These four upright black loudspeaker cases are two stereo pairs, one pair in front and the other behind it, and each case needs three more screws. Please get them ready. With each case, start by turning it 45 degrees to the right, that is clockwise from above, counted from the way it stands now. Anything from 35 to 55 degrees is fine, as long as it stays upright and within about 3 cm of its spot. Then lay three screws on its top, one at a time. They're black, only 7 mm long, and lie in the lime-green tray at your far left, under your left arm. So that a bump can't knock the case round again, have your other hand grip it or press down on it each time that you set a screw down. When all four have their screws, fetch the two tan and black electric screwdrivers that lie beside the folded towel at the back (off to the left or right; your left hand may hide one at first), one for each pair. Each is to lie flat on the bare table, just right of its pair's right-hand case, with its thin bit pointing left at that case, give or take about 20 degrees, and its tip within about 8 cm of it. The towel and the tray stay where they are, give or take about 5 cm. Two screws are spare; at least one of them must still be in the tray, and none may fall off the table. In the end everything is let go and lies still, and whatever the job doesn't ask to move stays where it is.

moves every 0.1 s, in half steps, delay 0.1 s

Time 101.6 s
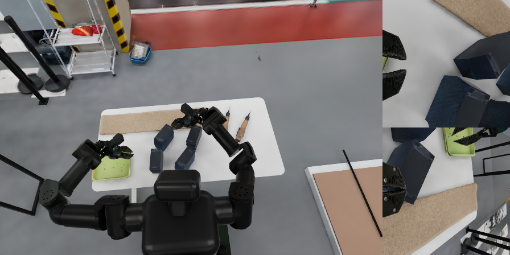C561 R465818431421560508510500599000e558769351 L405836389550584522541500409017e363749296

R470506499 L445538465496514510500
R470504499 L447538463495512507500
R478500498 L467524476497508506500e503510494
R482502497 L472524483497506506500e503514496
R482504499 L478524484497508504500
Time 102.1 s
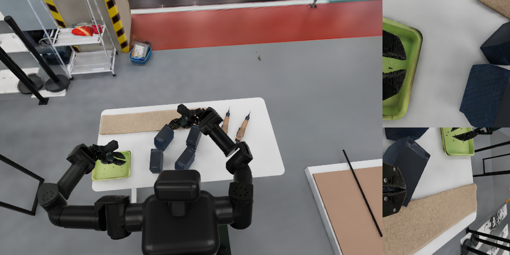C561 R461819431421560508510500599000e554769352 L394843382546587515531500405017e363749294

R480506497 L477526482497508504500
R484504497 L486518488498506502500
R490502498 L493520493498504502500
R490502498e503490507 L499520496
R490504496e503490507 L501518496500502502500
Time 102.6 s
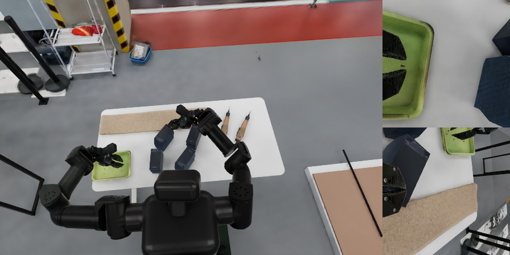C561 R458821430420560508510500599000e553769352 L390848380545589512526500404017e364752295

R500506500 L498516498
R504504503 L498514498500502500500
R500502502 L500516498
R500502500 L500516498
R498502500 L502514498
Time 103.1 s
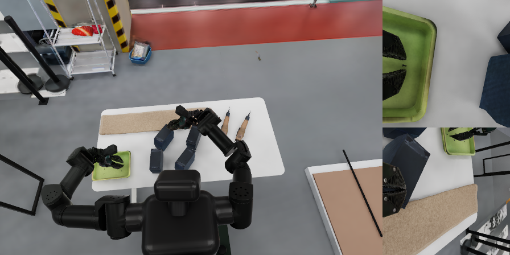C561 R459822430420560508510500600000e553768352 L390852380544589512525500403017e364753295

L500508500
L502504500
hold
hold
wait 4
R496506499 L500502498500500500482
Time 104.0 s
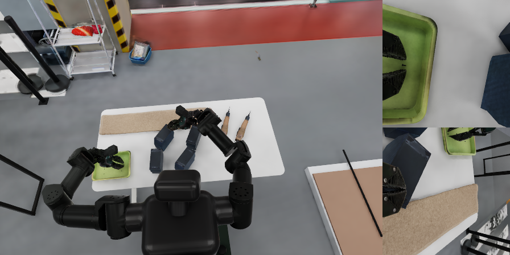C561 R459822430421560508510500600000e553768352 L390852380544589512525500403017e365754296

R496512499 L500502498500500500482
R498516498 L500502498500500502489
R499516496 L498502498
R499518496 L498504498
R499514496 L498504498
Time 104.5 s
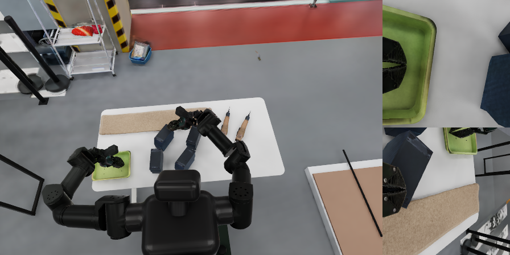C561 R458825431421560508510499600000e552768352 L390852380544589512525500403002e365754296

R499508496 L498502498
R501508496 L498502498
R501508496 L498504498
R501508494 L498504498
R501506496 L498502498
R501508496 L498502498
R503506496 L498504498
R503506496 L498504498
R503506496 L500484498
R503506496 L504466501
R503506496 L518454513500496498498
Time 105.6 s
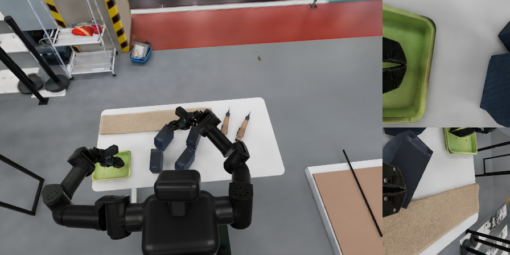C561 R458825431420560508510499600000e551768352 L391850379544589511525500403002e364753296

R503506496 L532450526500494498498
R503506496 L543454531500494500498
R503506496 L549454534502494500498
R503506496 L555456535502494498498
R503506496 L555458537502494498498
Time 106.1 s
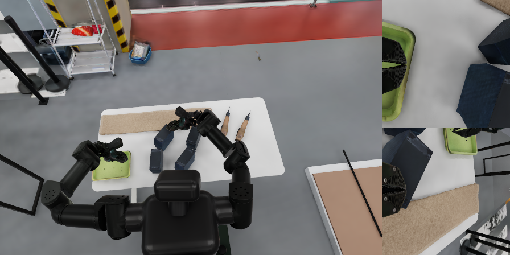C561 R458825431420560508509499600000e551768352 L401840386542590514532499405002e364751298

R502506498 L554460539502494498498
R504506499 L557460538502494498498
R504506499 L557460538502494498498
R502506498 L557462538502494498498
R502506498 L556462540502494498498
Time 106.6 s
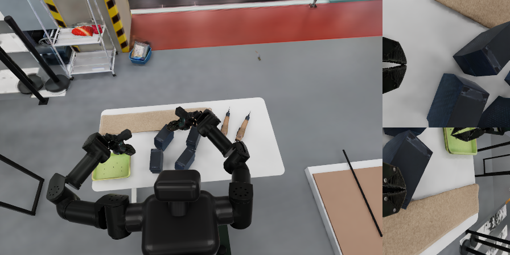C561 R458825431420560508509499600000e551768352 L414831395541590517539499408002e368754305

R504506499 L557464538502494498498
R504506499 L557464538502494498498
R502506498 L557466538502494498498
R502506498 L556468540502494500498e535520546
R504506499 L557470538500494500498e539520547
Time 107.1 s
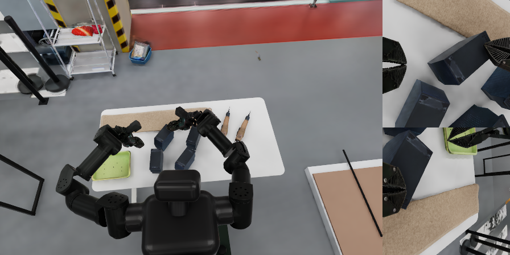C561 R458825431420560508509499600000e551768352 L427824404540590520545500411002e374758315

R504506499 L563470537500494498498
R502506498 L558472540502494498498
R502506498 L556476540502494498498
R504506499 L555478537500494498498
R504506499 L559480538500494500498
